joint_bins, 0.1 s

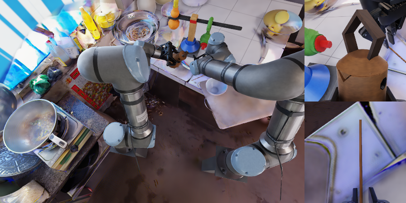R joints -59 -116 -106 -48 90 -94, 564 -123 34, 0 0 -100, 82 57 1, 18. L joints -80 -110 -123 -16 40 90, 584 67 141, 35 -72 -60, -92 -15 -36, 58. Camera -108 3 973, 38 19 -91, 21 -97 -11

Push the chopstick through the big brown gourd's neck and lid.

128 127 128 129 128 128 53 128 128 128 128 128 128 52
